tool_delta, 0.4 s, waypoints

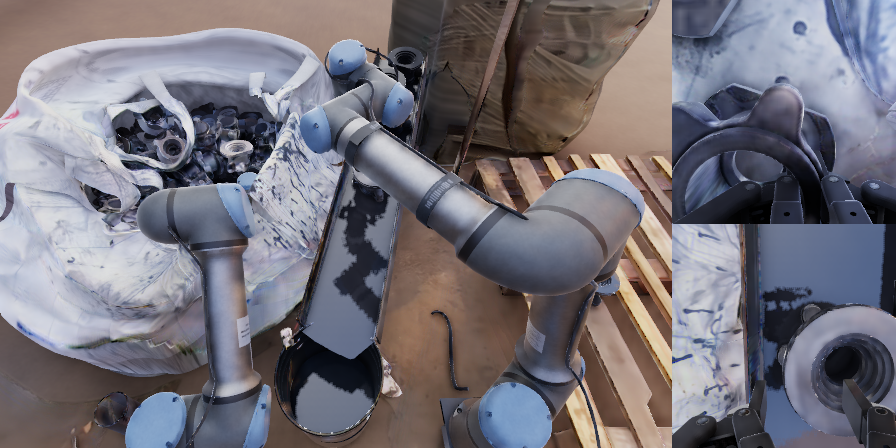R 47 615 746, 11 97 22, 97 -5 -25, 53. L -304 1095 825, 0 100 -2, -68 1 74, 11. Camera 1148, -2 78 63, 100 2 0

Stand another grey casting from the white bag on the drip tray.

R500500500500500500501 L496502491500500500489
